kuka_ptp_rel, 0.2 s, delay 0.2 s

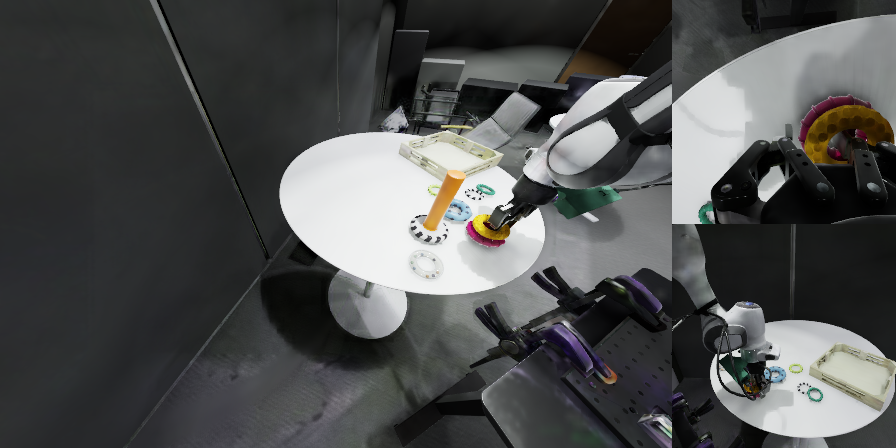R joints 3 19 -9 -148 14 167 -13, 430 -68 28, 0 -1 -100, 8 100 -1, 51. Camera 278 509 437, 63 -29 -72, -42 -91 1

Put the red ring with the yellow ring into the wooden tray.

PTP_REL {A1 -0.34, A2 -0.05, A3 0.27, A4 -0.03, A5 -0.31, A6 0.03, A7 0.20}
GRIP(51.4)
